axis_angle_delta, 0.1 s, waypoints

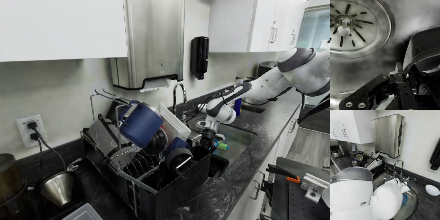R 523 -200 -108, -2 66 -75, -97 17 17, 15. Camera 241 564 472, 54 -77 -34, -82 -57 -1

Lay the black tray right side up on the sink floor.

position: -0.1 0.0 0.1; rotation: 0.86 0.47 -0.20 0.2; gripper: 3.8
